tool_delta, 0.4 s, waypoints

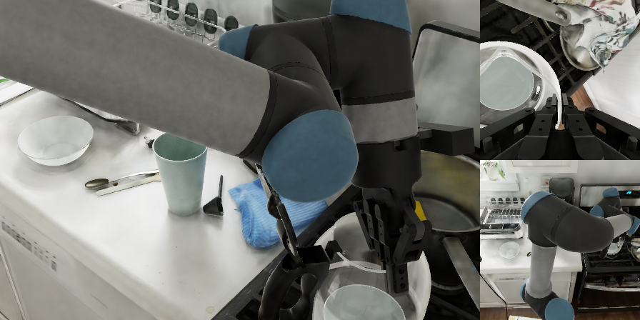R 169 489 429, 13 88 -46, 25 -48 -84, 4. Camera 684, 0 61 79, 100 0 0

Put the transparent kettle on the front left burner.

R522507535500501500496
